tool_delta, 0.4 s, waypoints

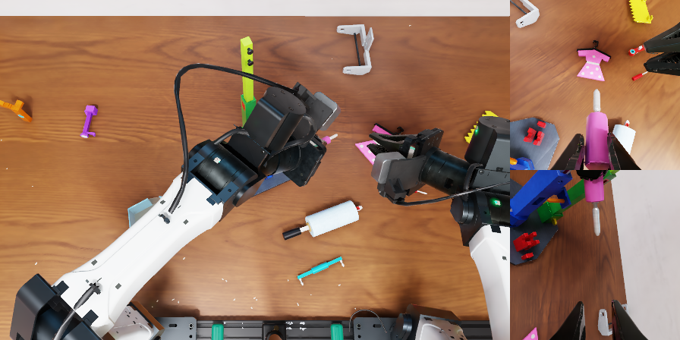R 205 672 287, -68 43 59, 7 -76 64, 15. L 103 655 277, 63 66 41, 67 -20 -72, 13. Camera 909, 0 94 33, 100 0 0

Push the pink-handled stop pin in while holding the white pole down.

R521512509499490519501 L462483454492508503487
